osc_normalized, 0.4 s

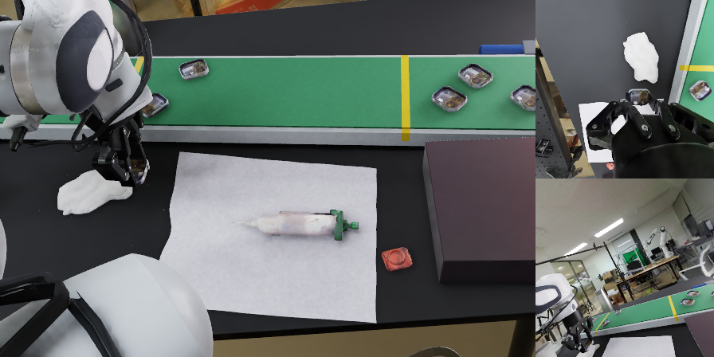R 455 120 76, 2 2 -100, 100 -3 2, 46. Camera -123 -204 748, 63 14 -76, 9 -99 -11

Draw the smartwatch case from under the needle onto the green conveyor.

[0.230, 0.253, 0.065, -0.002, -0.004, -0.003, 0.87]
